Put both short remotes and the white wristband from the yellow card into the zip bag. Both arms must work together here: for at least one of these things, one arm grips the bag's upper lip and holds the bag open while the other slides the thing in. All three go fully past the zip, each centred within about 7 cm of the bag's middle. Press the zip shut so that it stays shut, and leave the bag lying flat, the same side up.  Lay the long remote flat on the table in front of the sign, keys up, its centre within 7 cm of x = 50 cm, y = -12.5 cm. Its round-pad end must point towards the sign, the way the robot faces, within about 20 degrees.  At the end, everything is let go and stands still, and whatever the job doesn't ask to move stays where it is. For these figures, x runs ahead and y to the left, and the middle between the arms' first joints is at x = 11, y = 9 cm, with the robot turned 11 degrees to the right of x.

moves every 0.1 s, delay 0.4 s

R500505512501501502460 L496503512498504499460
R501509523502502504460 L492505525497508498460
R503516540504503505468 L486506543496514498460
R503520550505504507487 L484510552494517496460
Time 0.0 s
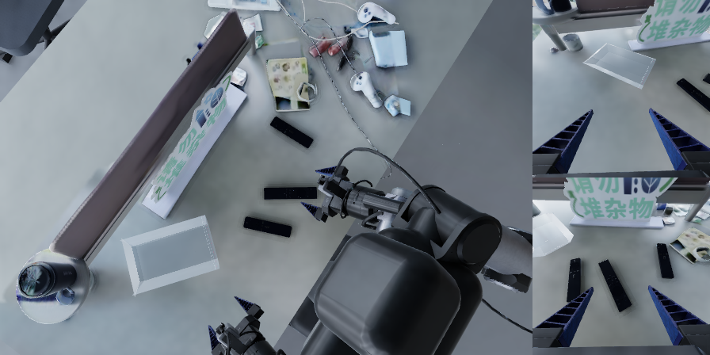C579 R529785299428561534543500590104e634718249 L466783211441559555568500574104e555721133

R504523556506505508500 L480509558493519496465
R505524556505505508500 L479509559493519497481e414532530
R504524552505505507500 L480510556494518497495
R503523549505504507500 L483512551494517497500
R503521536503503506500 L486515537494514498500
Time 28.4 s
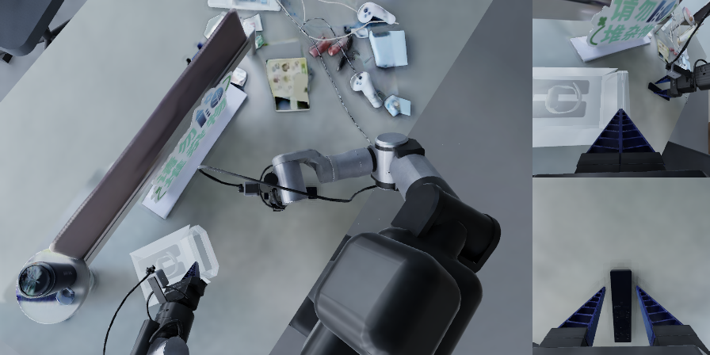C579 R504808297482598499498500600059e576734307 L450773245510567574581451533002e487736151

R501501500500501500488
R501501500500500500488
R500489500500501500490 L505508503498500504500
R500478500 L511517505496500509500
R496480502500517500490 L518522507495501512500
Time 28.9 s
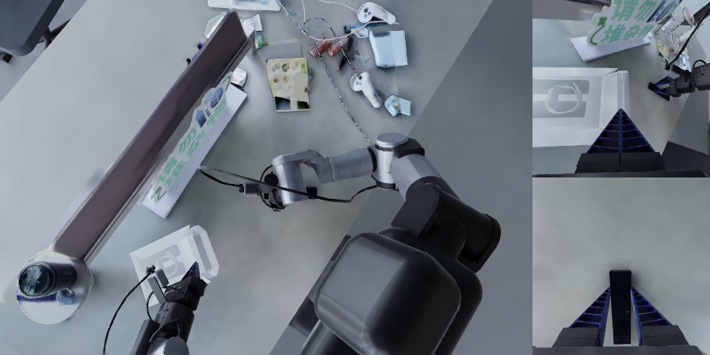C579 R505808297482598500499500600038e576734307 L450773245510567574581451533002e488736150

R495489504500532500490 L519524507495501514500
R494496502500541501490 L518523507495501514500
R496499503500546500490e490508486 L517523507495501513500
R496499501499547500490e487506487 L514522507496501512500
R495498505500546500490 L513522506496501511500
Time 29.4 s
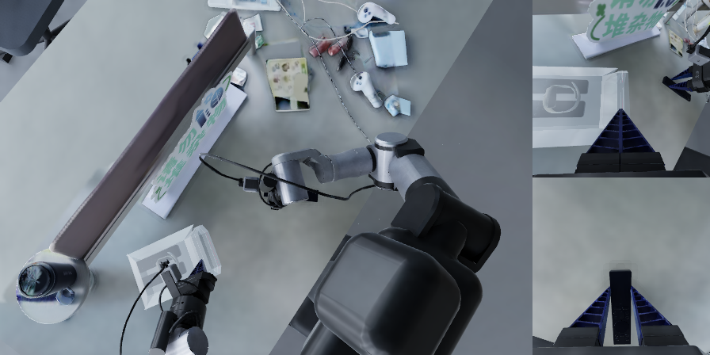C579 R504802297483599503516500599038e575735306 L453782246500572569587466536002e493739150

R495498503500546500490 L512523505496501511499
R496498503500547500490 L512523505496501511499
R496498502499547500490e482501489 L509520504497500506499
R496499503499548500490e482498493 L507517502499500502499
R495500504500547499490 L502513500
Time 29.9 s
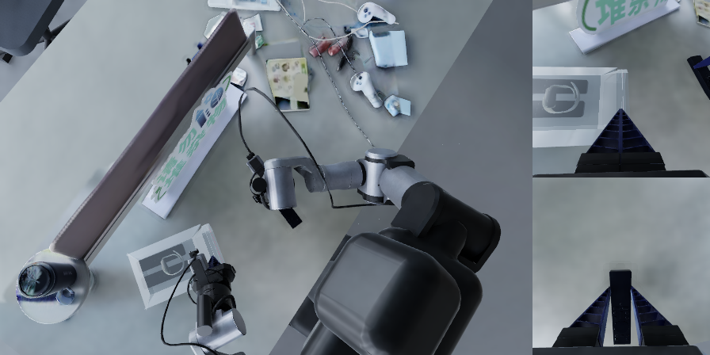C579 R502802299491598515585500553038e569739298 L458794248482576562592491538002e504743151

R495501502500547500490 L502511500
R496502503500547500490 L500508500
R497503504500546499490e487492508 L500507500e494498498
R496503504500547499490 L499506500e493498497
R495502505500547500490 L498506499
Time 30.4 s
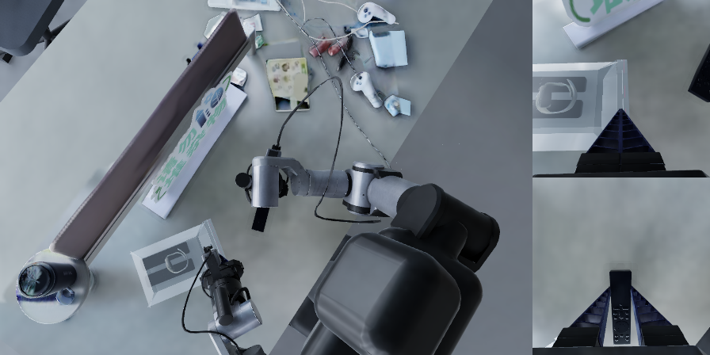C579 R500801300505598516594500467038e560740291 L461803249475576560592500538002e511745153

R496503501499547500490 L498504499
R496503502499547500490 L498502498
R496503502500542500490 L498500499
R496502502500537500490e495497501 L498500499
R497503500499527500490e499496507 L498500499
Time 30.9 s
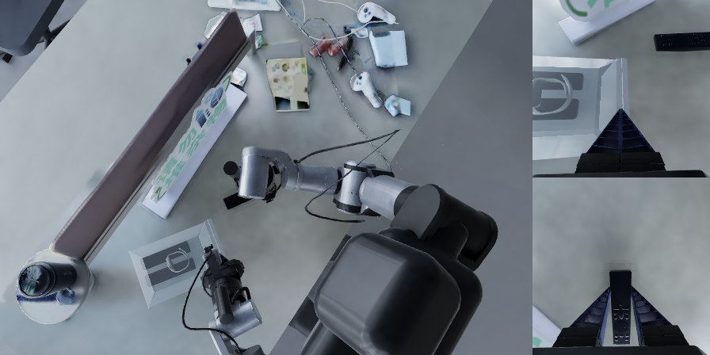C579 R498803302516599506535500406038e554737291 L461806250476576560592500538002e510744152

R498505503500517500490 L498500499
R499509501500508500490
R500511500
R501508499500500499519e502496512
R501503499500500499519e503495516
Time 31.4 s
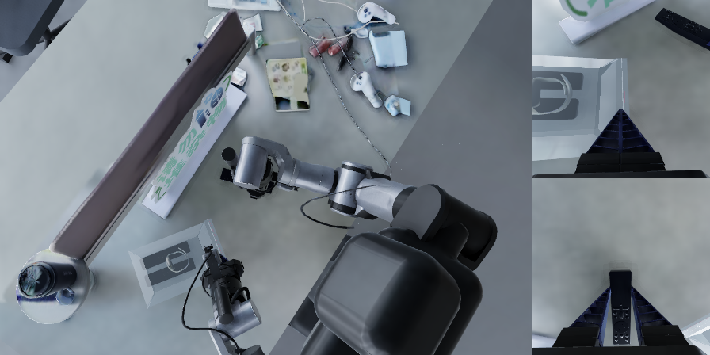C579 R496805303516599495471500404038e551737290 L461806250476576560593500538002e509744152

R501500504501500500514
hold
hold
hold
hold
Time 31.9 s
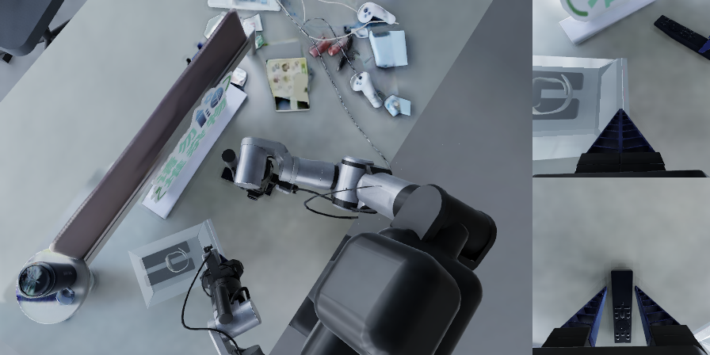C579 R496808303516598494466500406054e552736293 L461806250476576560593500538002e509744152

R500488500 L500498499500500500519
R501477500 L500496499500500500519
R512467502500500500530 L501493501500500500514
R524463502500500500530e528476556 L502492501
R529470507502497499518 L500480501
R523478503502497500500 L499467502
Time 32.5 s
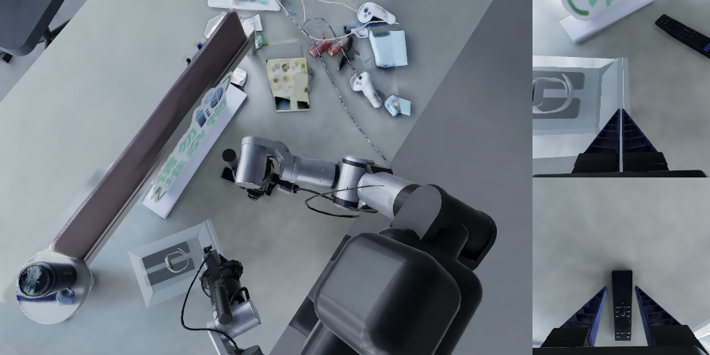C579 R497805303516598494466500406055e553735296 L460805249475577559593500538012e509744152

R513489500 L490462492502501500531
R505497500 L482463482502501500531
Re501487513 L479472479501500502519
Re501484516 L485479485
R500499503 L494490492
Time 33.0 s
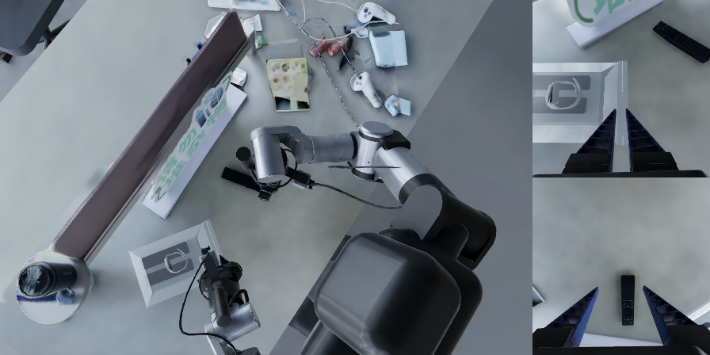C579 R506791304516598494466500406084e562727312 L460797247476578558592500538026e507743151

L498495499
L503497503
L503497503
L503498503
L502499502
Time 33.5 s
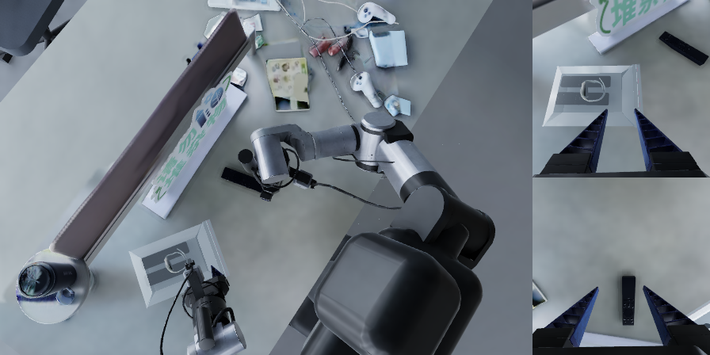C579 R507790304516598494466500406084e563724316 L452788239475577559592501538050e502739144

L501499502
hold
hold
hold
hold
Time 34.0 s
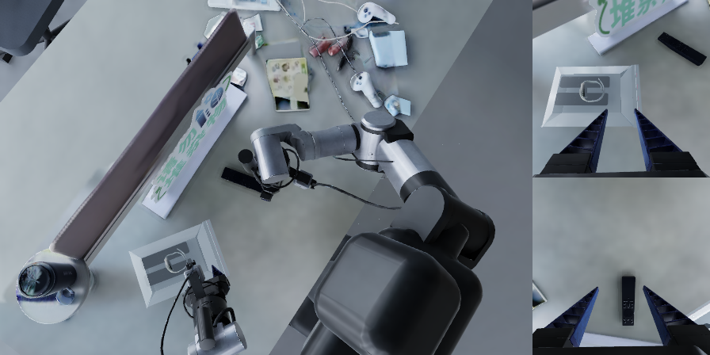C579 R507790304517598494466500406084e563723317 L453787239476577559593500538050e502739144

hold
hold
hold
hold
hold
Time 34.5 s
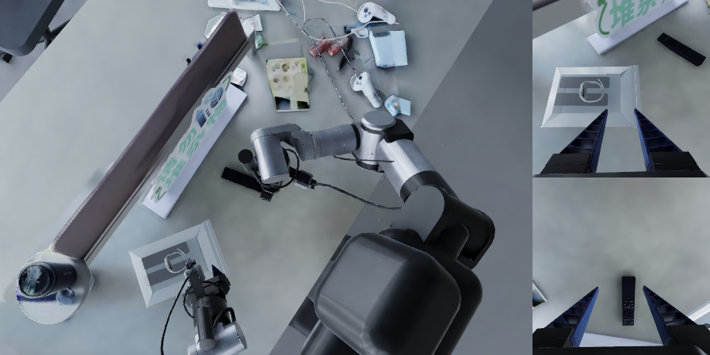C579 R507790304517598494466500406084e563723317 L453787239476577559593500538050e502739144

hold
hold
hold
hold
hold
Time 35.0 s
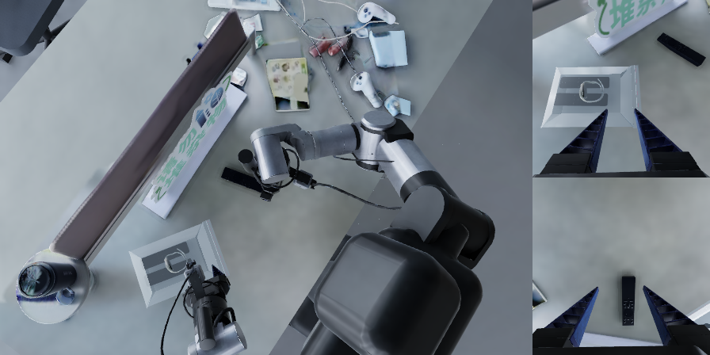C579 R507790304517598494466500406084e563723317 L453787239476577559593500538050e502739144

done
